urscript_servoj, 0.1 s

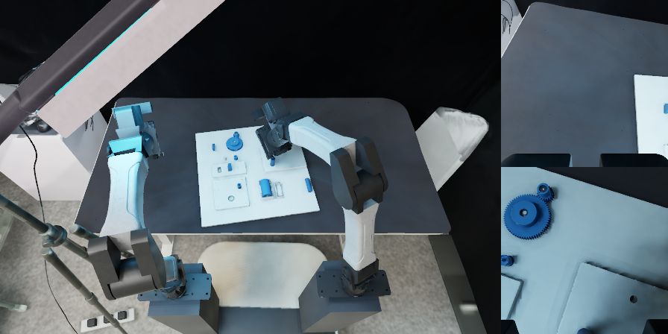R joints 27 114 88 -34 0 0, 405 -45 72, 43 21 -88, 44 -90 0, 34. L joints 12 73 65 -36 0 0, 329 317 197, 70 15 -70, 21 -98 0, 0. Camera -194 41 917, 55 -1 -84, -2 -100 0
servoj([0.4644, 1.9981, 1.5276, -0.5988, 0.0019, 0.0084]) # right
rq_move(139) # right
servoj([0.2069, 1.2742, 1.1276, -0.6334, 0.0016, -0.0077]) # left
rq_move(255) # left

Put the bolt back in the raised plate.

servoj([0.4659, 1.9319, 1.5613, -0.6609, 0.0049, 0.0084]) # right
